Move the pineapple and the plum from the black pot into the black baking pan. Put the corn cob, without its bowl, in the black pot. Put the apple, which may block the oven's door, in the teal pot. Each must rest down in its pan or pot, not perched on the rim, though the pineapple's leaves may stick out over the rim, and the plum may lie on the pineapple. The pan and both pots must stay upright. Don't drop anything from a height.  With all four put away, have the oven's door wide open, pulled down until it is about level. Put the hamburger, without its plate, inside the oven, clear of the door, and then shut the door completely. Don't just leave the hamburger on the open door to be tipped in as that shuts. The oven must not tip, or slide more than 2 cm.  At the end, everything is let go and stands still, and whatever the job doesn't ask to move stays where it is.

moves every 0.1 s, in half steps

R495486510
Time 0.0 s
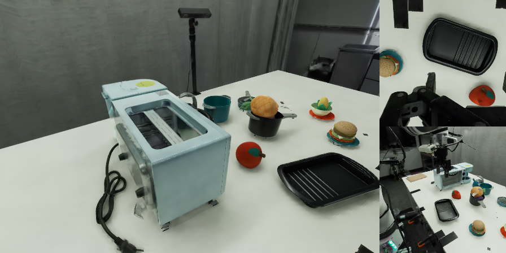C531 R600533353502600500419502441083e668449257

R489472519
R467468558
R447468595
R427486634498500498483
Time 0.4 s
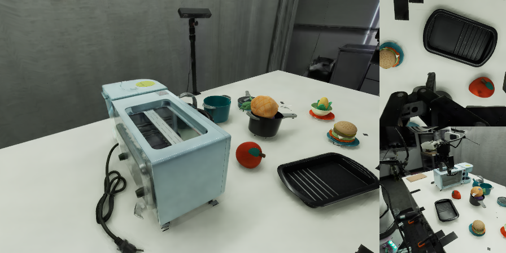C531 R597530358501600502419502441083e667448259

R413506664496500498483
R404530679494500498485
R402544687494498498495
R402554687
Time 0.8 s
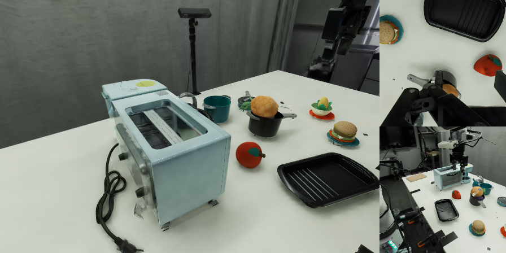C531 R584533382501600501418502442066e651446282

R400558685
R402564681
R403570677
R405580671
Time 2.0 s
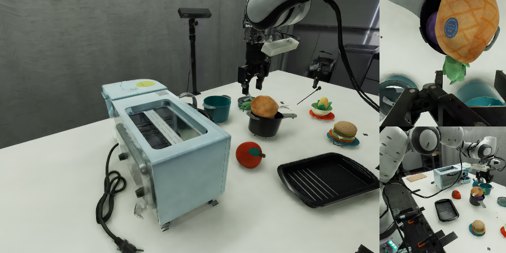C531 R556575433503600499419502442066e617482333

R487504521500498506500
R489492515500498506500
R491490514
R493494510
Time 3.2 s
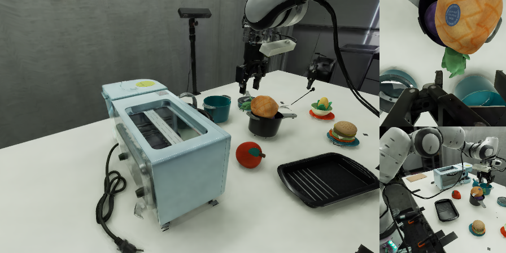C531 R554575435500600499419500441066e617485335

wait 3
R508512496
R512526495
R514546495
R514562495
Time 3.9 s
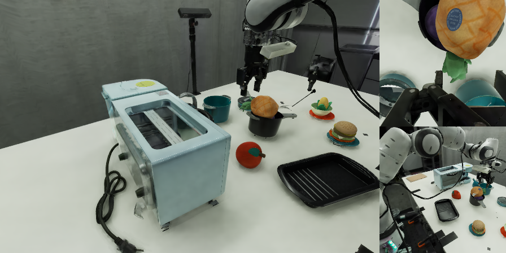C531 R555578434501600498419500441066e616486336

R508572498
R504576500
R502564500
R500552502
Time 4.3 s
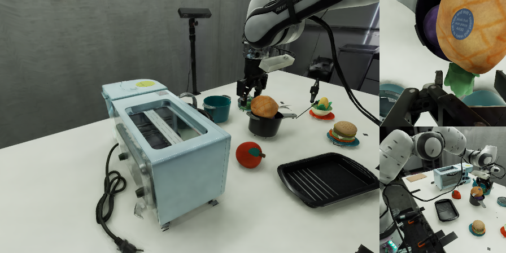C531 R556588434502600497419500442066e616488337

R500530502
R500514502506500502500
R500504502506500502460
R500502502506500502460
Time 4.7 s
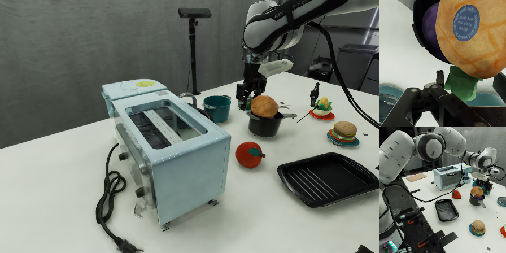C531 R556591434501600498419500442059e615490337

R500502500504500502460
R500502498504500502460
R502502496504500502460
R504500494502500500463
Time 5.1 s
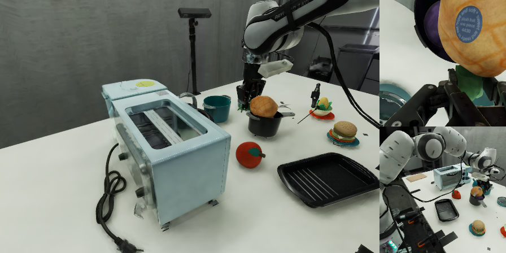C531 R556591435500600499419500442035e615489337

R504500492500500500465
R504500494500498500466
R502500494500498500466
R502500496498500498466
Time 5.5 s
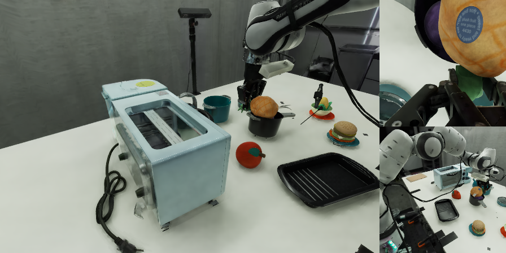C531 R556591435500600500419500441034e616488337

hold
hold
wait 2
R500482498
R500464500
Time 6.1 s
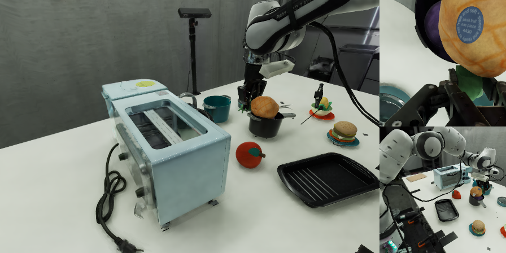C531 R556591434500600500419500441034e616488337

R500428500500498500490
R498396502
R502388466504488504490
R508392428506480506490
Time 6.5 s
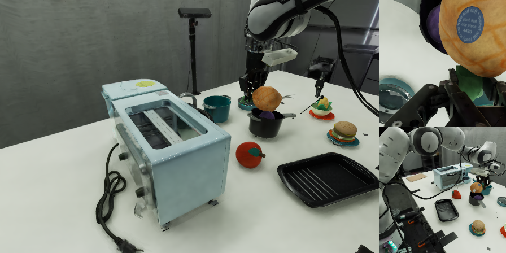C531 R556580432500600499421500439034e618481333

R515422373508468508490
R523446335509458513490
R530470309511450515490
R539486296513446517490
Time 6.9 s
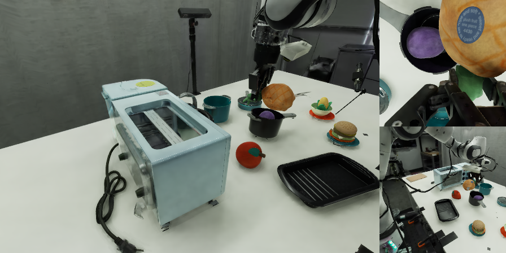C531 R556573411494600501435497424034e625465319

R545500292513442519490
R547508296515440519490
R546518306515442519490
R544524318517442519490
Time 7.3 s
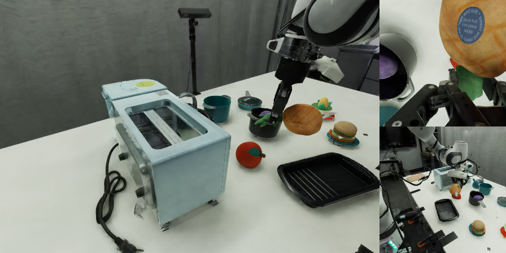C531 R559576384487599501459495409034e633453304

R539542334517448519490
R534558350517452519490
R524574395517464515490
R515584439515474511490
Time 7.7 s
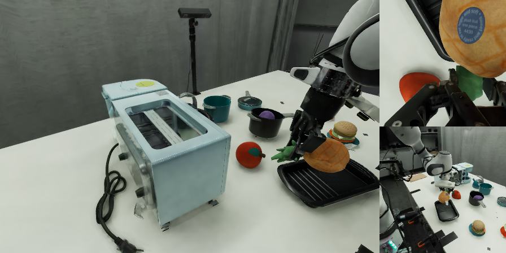C531 R565589356477597500485496401033e637449293

R505570482514486507490
R493558510510492505490
R485544525508496504490
R478536529508498504490
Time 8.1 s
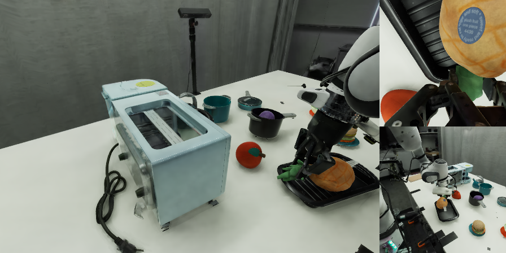C531 R569599352477597501490499401033e634451296

R474520529506500504490
R472510529506500504490
R475508527504500504533
R477508527504500504533
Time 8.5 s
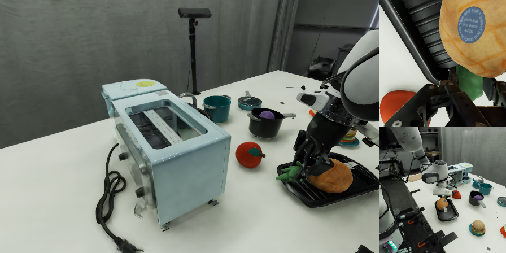C531 R568599352477597502490499401033e633451297

R477508527504500504533
R476504529506500504525
R479500527504502504516
R485498519502502502507
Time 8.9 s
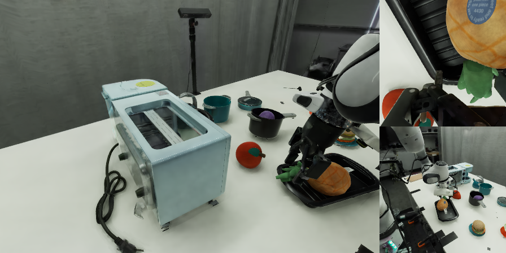C531 R566601354476597503490500401066e631453300

R491496510
R498494504
R500494498
R502496496
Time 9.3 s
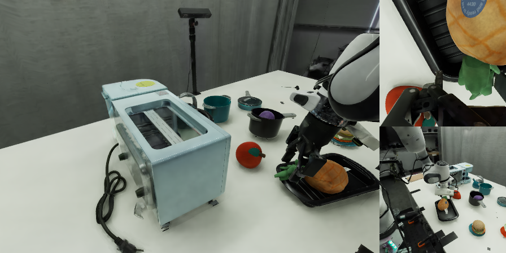C531 R565601356475597503489501401066e630453301

R504496496
R504496496
R504496496
R504496496
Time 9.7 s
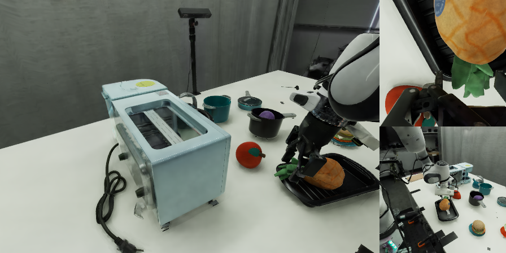C531 R565601356475597503490501401066e630453301

R504496496
R504496496
R504496496
R504496496
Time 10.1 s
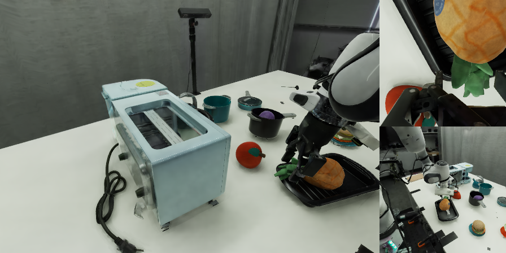C531 R565601356475597503489501401066e630453301

R504498496
R504498496
R502500496
hold
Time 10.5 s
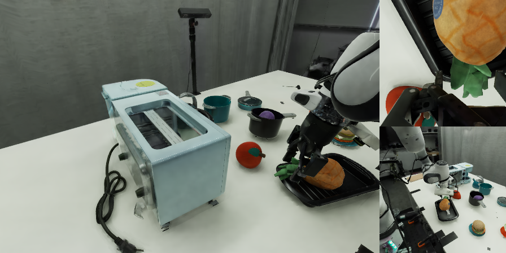C531 R565600356475597504489501401066e631453300

hold
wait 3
R500484500
R500468500
R500434506500506500500
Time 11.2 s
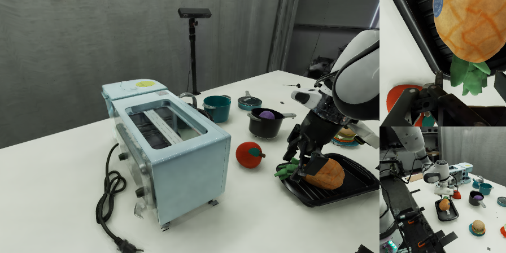C531 R565599356475597504489501401066e632452299

R501406512498514500500
R506396544494534496500
R508394577492552494500
R509416605490566491500
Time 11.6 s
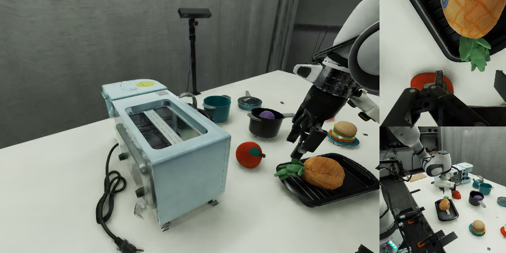C531 R566584362478597506471499404066e638449292

R506440622488574491500
R503468628486576491500
R499488630485578489500
R493504632485578489500
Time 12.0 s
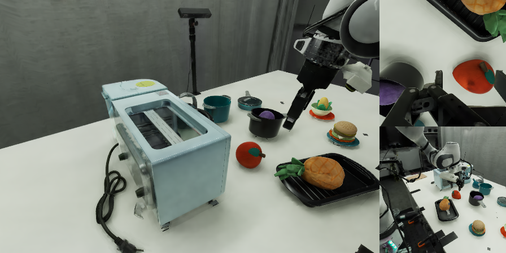C531 R569575379485599508436497423066e639449295

R489514634485578489500
R487522637485578489500
R487526639483578489500
R486532645485578489500
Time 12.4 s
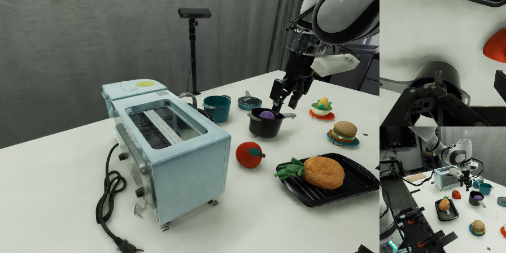C531 R570574396493600506410496456066e634454305

R484538651485576489500
R482548643487564489500
R481558633489554489500
R479564601490538491500
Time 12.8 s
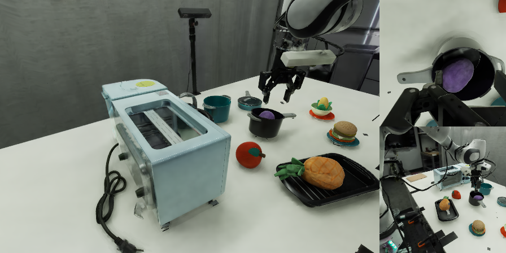C531 R571576414498600502401499489066e628462317

R478566575492526494500
R478554545494514498500
R481538527494506500500
R483526515
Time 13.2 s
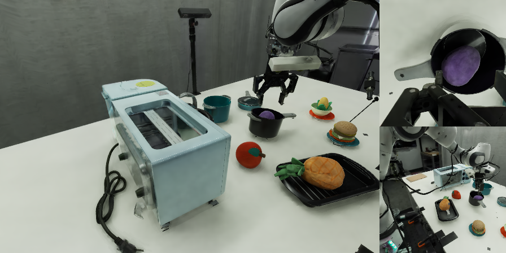C531 R570582421500600501400501497066e624468324

R485518511
R485518509
R488522507
R488522507
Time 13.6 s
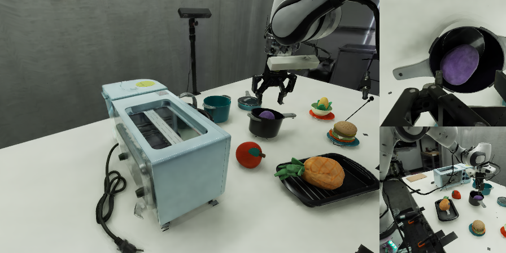C531 R569582421501600500400501497066e623469325

R490518505
R494512504
R496502502
R500496500
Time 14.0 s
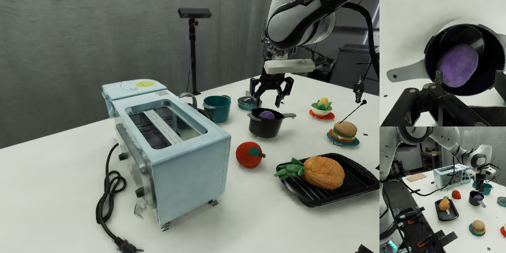C531 R568585422500600499400500498066e622471326

R500494498
R502494496
R502496494
R502496494
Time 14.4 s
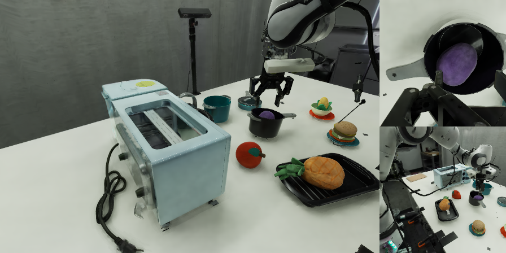C531 R568584423500600499400500497066e622471326

R502496494
R502496494
R504496494
R504496494
R506504494500506500500
R510514493500514500500
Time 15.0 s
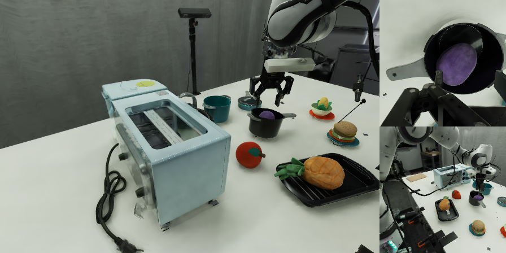C531 R568584422500600499400500498066e622471326

R512526493500528498500
R512536495502540498500
R508548500504538498500
R504558506506530498500
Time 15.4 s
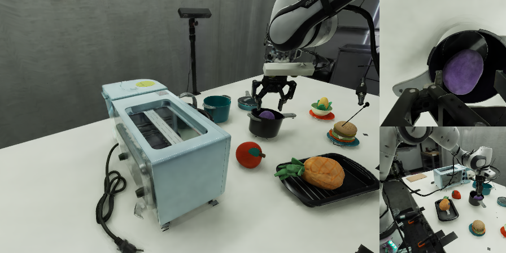C531 R570588420500600497401500512066e622471327

R499566510506520498500
R495570512506512498500
R495564514506508498500
R495556516506506498500
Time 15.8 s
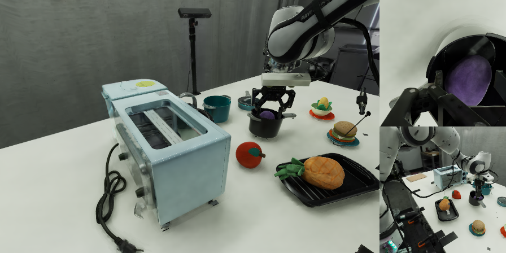C531 R571595420500600496401501516066e621474328

R493538516506506500500
R493524516508506500500
R493516516508506500500
R495512516506504498500
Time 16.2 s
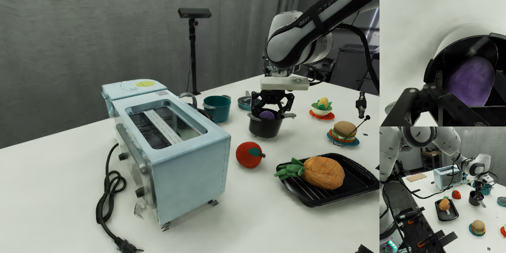C531 R570598420500600497401500517066e620475329

R495514514506504498460
R495514514506504498460
R495514512506504498460
R498512508504504498460
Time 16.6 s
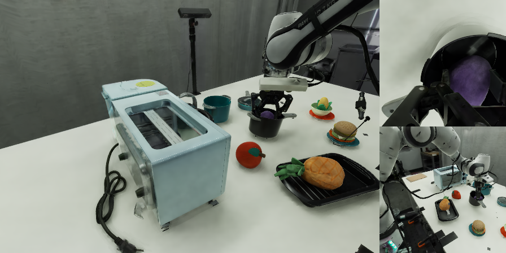C531 R570598421500600499402500519051e620475329

R500510506502502498460
R502508504502500500460
R502506504500500500460
R502506504
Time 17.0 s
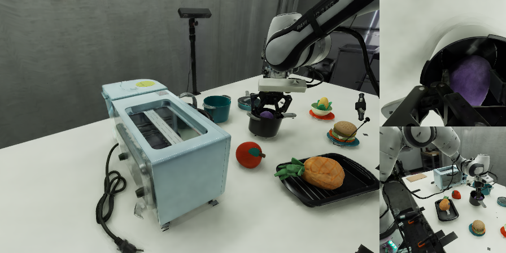C531 R569599421500600500402500519051e619476329

R502506502
R502506502
R502506502
R500490496
R501472488
R499436488
R499400488
R501364486
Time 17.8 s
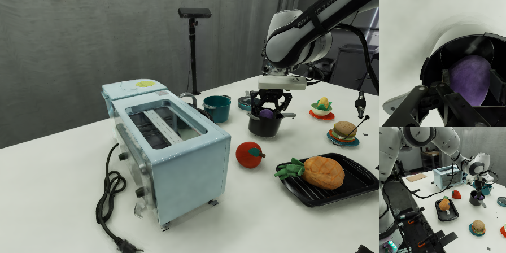C531 R569597422500600500402500519051e619475328

R503340480
R525344447498508498490
R545360414498516498490
R573394368496530496490
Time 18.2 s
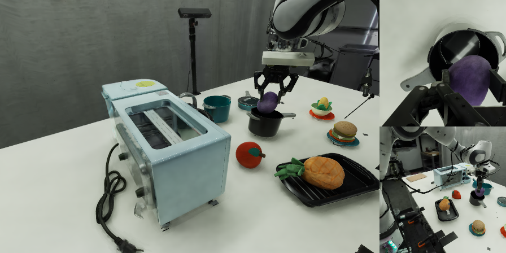C531 R570577420499600501403498525050e624466321

R595420331496538496490
R610446306496546498490
R615460294498550500490
R615478292500552500490
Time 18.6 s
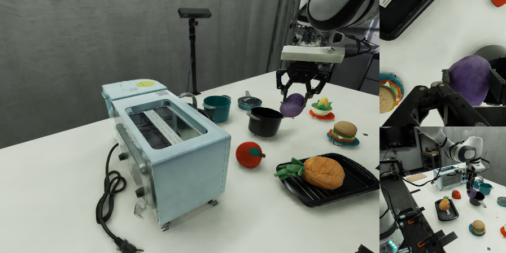C531 R583572399501600499412502548050e635454306

R615490294502554502490
R609510299504552502490
R606524305504548502490
R589548332504540502490
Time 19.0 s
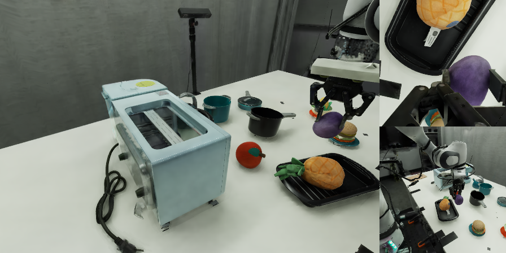C531 R598577374501600498429503570050e647447290

R573564362504532502490
R549576408504520502490
R531582446504510502490
R515570473
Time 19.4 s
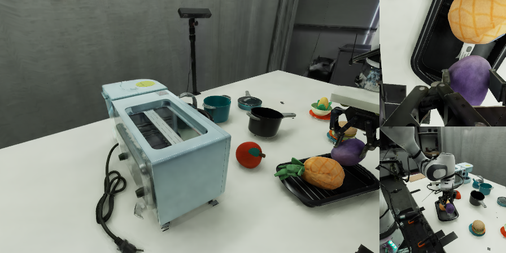C531 R604588362500600499437501578050e651446286

R509560486
R502546492
R500536494
R498518494
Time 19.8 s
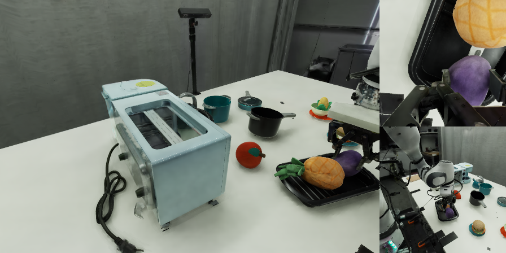C531 R606597361500600499437501578050e646448292

R496504494
R496494494500498502524
R496494494500498502524
R496494494500498502524
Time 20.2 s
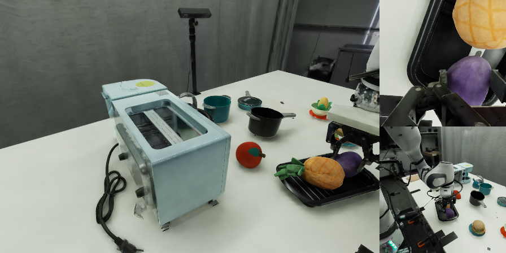C531 R606599361500600500438501578061e645448294

R498494492500498502518
R500494494500498500508
R502494496
R504494496
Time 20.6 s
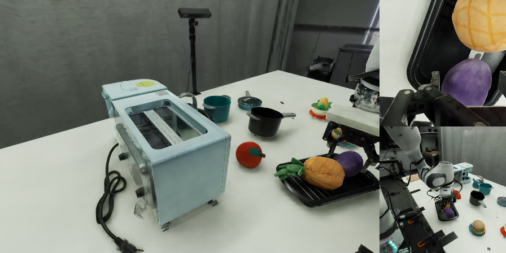C531 R605599360500600499438500578074e644448293

R504494496
R504494496
R502494496
R502494496
